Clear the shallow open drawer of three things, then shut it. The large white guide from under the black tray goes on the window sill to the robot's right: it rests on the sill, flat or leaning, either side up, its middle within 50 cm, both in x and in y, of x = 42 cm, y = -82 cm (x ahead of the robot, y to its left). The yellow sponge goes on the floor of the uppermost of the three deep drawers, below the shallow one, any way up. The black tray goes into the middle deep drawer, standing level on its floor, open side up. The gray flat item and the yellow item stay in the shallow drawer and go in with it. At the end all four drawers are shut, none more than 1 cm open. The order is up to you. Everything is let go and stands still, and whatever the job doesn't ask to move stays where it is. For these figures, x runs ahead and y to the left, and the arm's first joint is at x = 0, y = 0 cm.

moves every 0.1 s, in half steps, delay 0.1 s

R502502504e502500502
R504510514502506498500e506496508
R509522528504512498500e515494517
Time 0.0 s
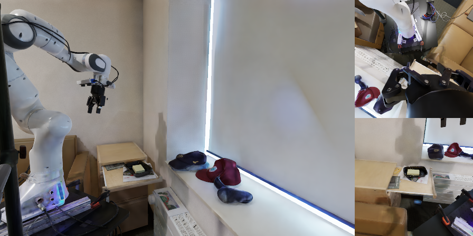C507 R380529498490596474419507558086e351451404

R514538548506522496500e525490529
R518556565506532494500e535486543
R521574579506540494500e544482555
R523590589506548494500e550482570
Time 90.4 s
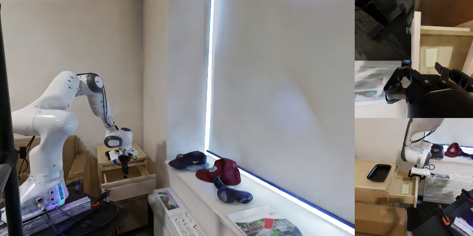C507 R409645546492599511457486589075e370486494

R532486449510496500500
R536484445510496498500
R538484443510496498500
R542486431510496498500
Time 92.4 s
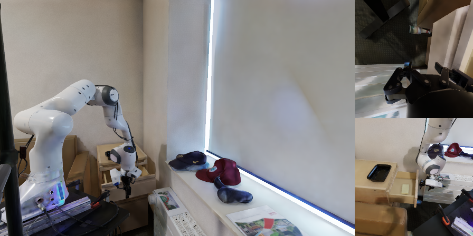C507 R416668527488597520456476586075e391501497

R459520581504500498500
R447524590508500500500
R449528584508500500500
R443530584510502502500
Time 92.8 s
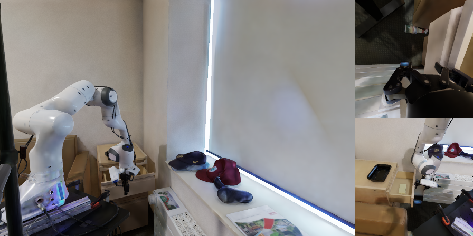C507 R411668537487596523455473585075e388503498

R439532586510502502500
R443532578510502502500
R439534582510500502500
R437534584512500504500
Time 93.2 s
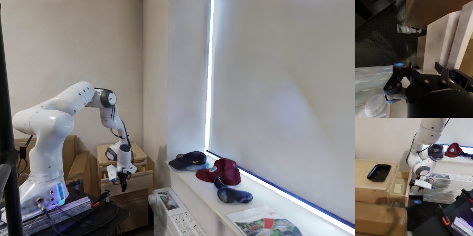C507 R403669548484595528457468584075e386505500

R441534578510500502500
R437534582512500504500
R435534584512498504500
R444534572510498502500
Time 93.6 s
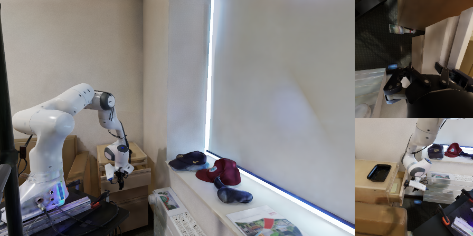C507 R395669558482592533459462583075e383508501

R446534568510498502500
R448532564508500500500
R456532559
R460530555
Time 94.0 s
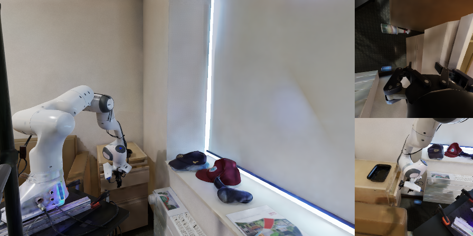C507 R388670567480590538459457581076e380512503

R468528551
R476526547
R485524536
R489524530
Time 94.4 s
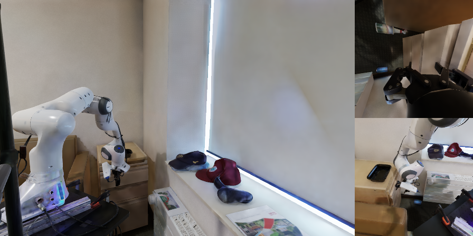C507 R384671573479590539459456580076e378514504

R491524526
R491524526
R493524520
R493524522
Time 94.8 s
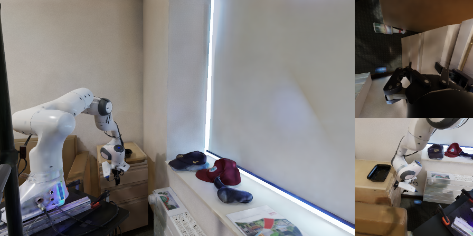C507 R382671576479590539459456579076e377516504

R491524524
R489524530
R489520530
R489516532
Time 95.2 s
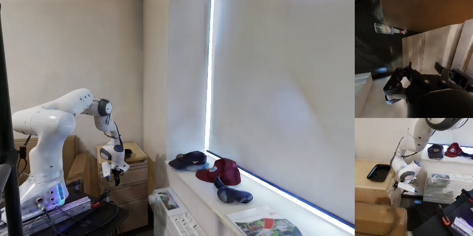C507 R382672576480590538459457580076e377517504

R489512532
R489510534
R489510534
R489510534
R489510534
R489510534
R489510534
R496518512508500502460
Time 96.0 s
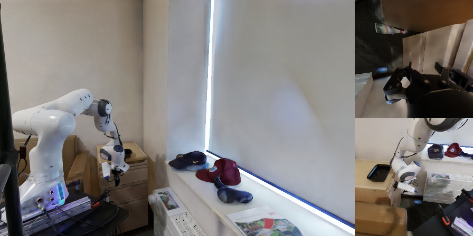C507 R382673575480591537459458581076e377517504

R500526492512500504460
R495544484526500511460
R495562480534500515460
R497572478539500517468
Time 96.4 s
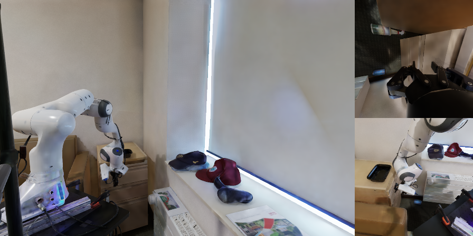C507 R379675575476587543461450577050e378519504

R499578476542502515477
R493578476542502515486
R487576478542502515495
R482572487540502515500
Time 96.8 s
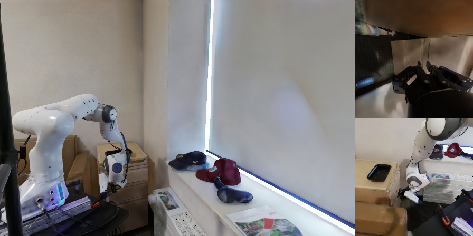C507 R376685571467573560468431565023e385527503

R484566497536502513500
R490556508530502509500
R493550518526502507500
R493542524522502505500
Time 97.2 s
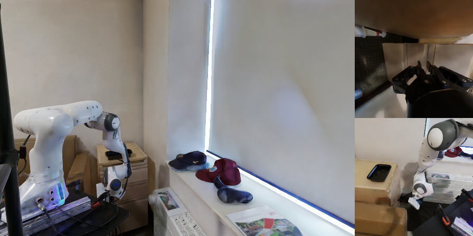C507 R372692569461558572475418552023e390539501

R495538524518502503500
R495536520514502502500
R497534518512502502500
R497532516512502502500
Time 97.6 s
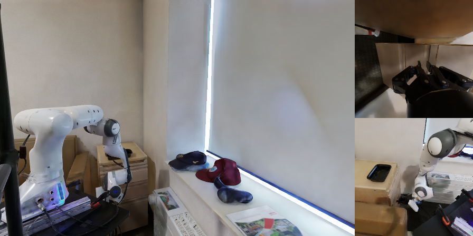C507 R371695571459550576478414545023e391546500

R496532514512502502500e496554486
R498530510510502500500e496550486
R500528506506502500500
R504524502
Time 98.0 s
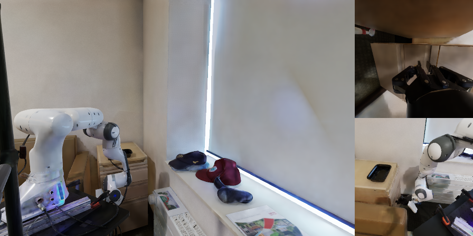C507 R369697573458545579480411541023e390551499

R506520502
R506518502
R506518502
R506516500
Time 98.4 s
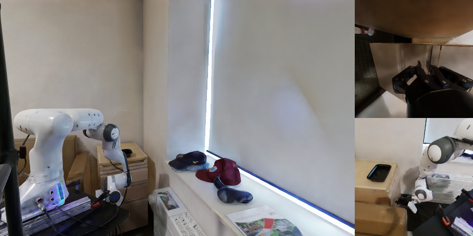C507 R369698573458545579480410540023e390552498

R504514498
R504510498
R504504500
R504500500
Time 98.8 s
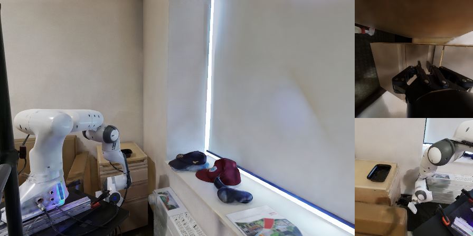C507 R369700573458544579480410540023e390554498

R504498500
hold
hold
hold
